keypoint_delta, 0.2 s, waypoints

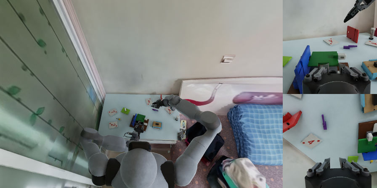R 81 1253 725, -58 75 31, -46 0 -89, 25. L -16 1344 590, 29 37 88, 95 -2 -30, 26. Camera 1396, -1 83 56, 100 2 0

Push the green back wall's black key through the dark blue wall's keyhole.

R500500500502500504498500496 L497500501485500504511500496
